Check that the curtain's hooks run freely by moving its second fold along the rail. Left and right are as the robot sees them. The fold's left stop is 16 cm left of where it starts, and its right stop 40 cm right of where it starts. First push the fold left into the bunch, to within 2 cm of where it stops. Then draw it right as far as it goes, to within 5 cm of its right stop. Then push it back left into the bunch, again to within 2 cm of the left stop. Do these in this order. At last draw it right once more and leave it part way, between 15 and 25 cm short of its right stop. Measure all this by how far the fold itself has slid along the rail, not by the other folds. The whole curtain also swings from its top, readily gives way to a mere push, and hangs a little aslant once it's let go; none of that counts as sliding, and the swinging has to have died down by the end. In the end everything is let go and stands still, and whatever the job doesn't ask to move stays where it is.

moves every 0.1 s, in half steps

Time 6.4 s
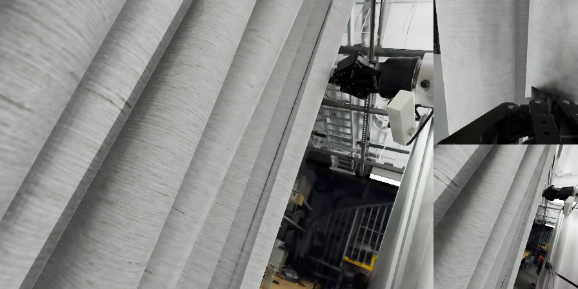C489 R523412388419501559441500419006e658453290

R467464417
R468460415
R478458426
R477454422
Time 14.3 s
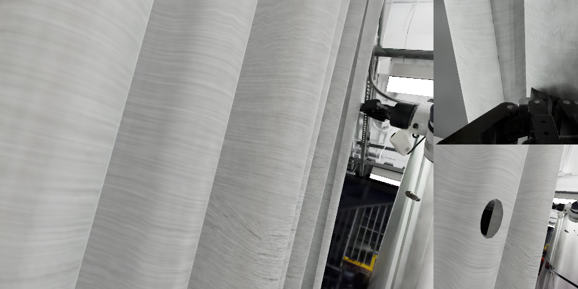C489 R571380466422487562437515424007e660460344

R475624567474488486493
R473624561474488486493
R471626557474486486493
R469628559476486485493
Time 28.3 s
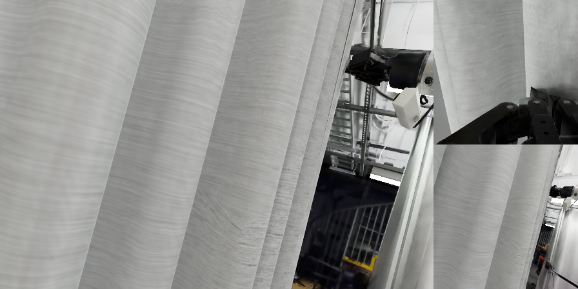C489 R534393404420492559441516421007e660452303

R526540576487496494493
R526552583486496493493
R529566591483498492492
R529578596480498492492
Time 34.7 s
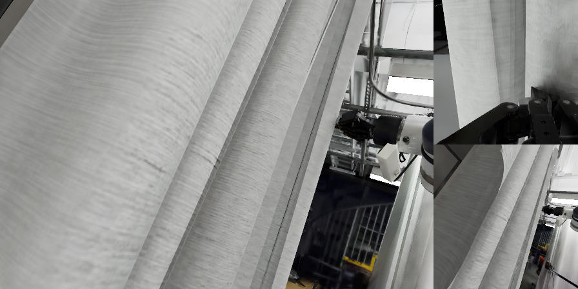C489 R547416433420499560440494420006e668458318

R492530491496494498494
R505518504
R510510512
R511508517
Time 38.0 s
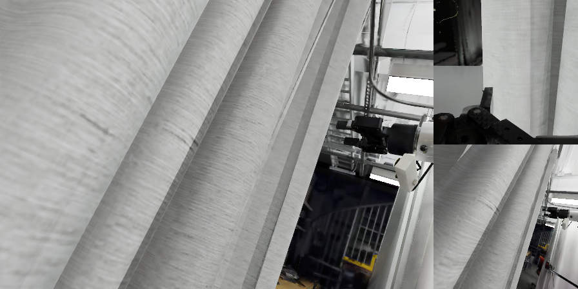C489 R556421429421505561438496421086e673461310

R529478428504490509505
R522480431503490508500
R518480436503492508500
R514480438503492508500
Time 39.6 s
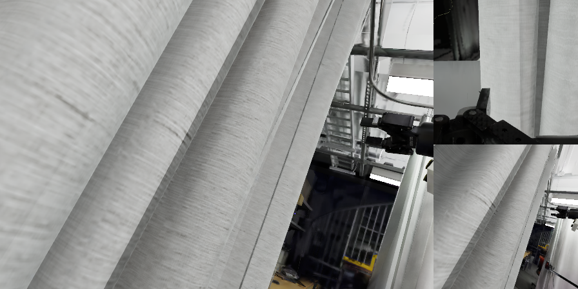C489 R564419418420502559441495420088e680470302

R500494488501496504500
R498498497
R496498501
R495498503
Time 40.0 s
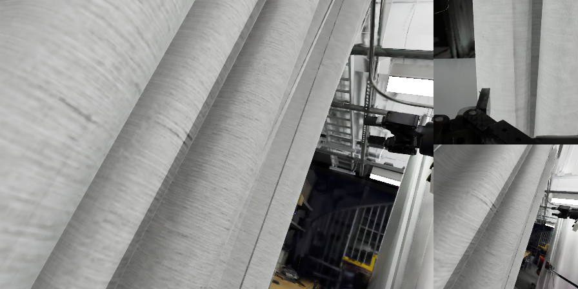C489 R564419417419501559441494419088e681471302

R493498504
R497498507
R500498507
R503496508
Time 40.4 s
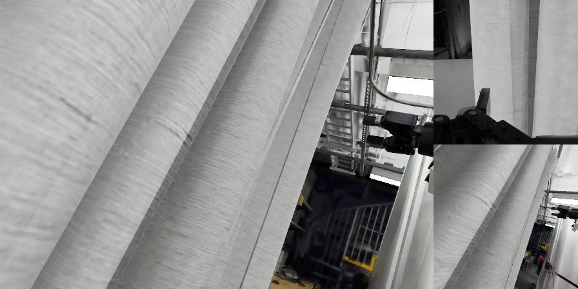C489 R563419416418501558442494419088e681471302

R502494506
R501494504
R501494504
R501494504
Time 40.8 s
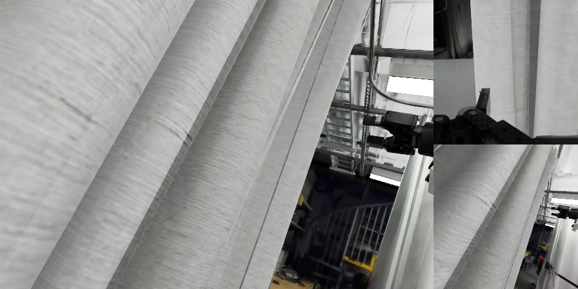C489 R564419417418501558442494419088e681471302

R501496504
R499498503
hold
hold
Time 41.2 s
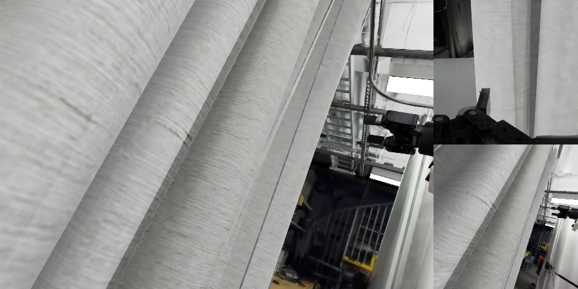C489 R564419417418501558442494419088e681471303

hold
hold
hold
hold
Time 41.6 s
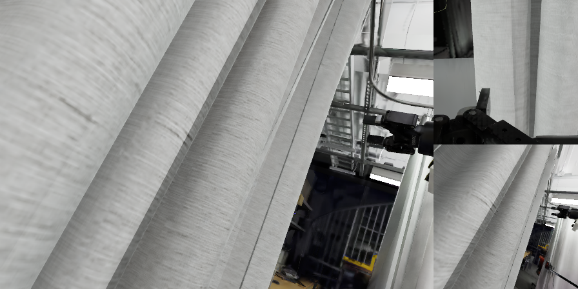C489 R564419417418501558442494419088e681471303

hold
hold
hold
hold
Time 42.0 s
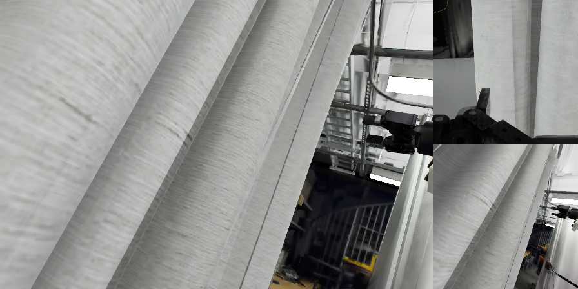C489 R564419417419501558442494419088e681471303

hold
hold
hold
hold
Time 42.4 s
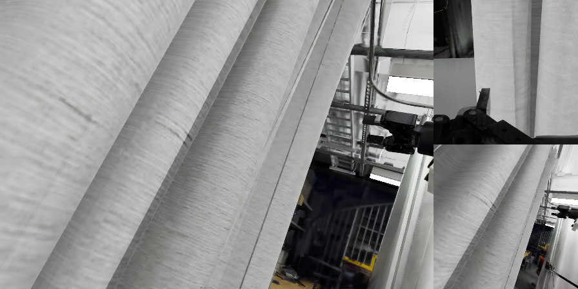C489 R564419417419501558442494419088e681471303

done
